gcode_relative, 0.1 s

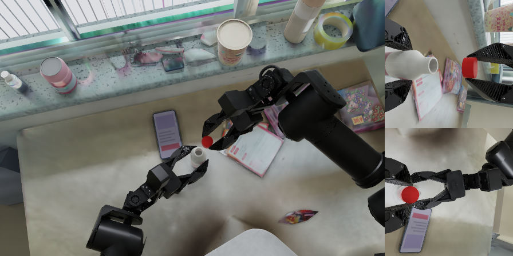R 400 -84 185, -16 62 -76, 97 26 0, 30. L 392 -61 75, 43 -83 -34, -89 -46 1, 47. Camera 190 12 1021, 29 -7 -95, -23 -97 0

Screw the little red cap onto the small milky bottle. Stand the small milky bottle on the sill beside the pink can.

T1 G91 G1 X-0.9 Y1.0 Z-1.3 A-0.1 B0.1 C0.2 S19.6
T2 G91 G1 X0.4 Y-2.1 Z-0.5 A0.0 B0.0 C0.0 S36.4
